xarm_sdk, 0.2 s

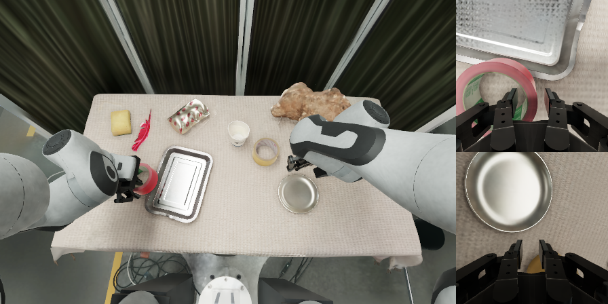R 460 -206 84, -6 29 -95, -26 92 30, 22. L 368 312 52, -6 -19 -98, -100 -2 6, 36. Camera 185 -4 837, 39 2 -92, 5 -100 -1
right.set_servo_cartesian([459.8, -206.4, 84.4, 162.6, 1.4, -164.4])
right.set_gripper_position(225)
left.set_servo_cartesian([367.8, 311.9, 51.8, 176.3, -10.8, -88.1])
left.set_gripper_position(358)

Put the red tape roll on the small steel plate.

right.set_servo_cartesian([444.2, -232.6, 82.8, 156.2, 1.9, -167.0])
left.set_servo_cartesian([366.8, 312.1, 53.8, 176.4, -10.8, -88.0])
left.set_gripper_position(361)
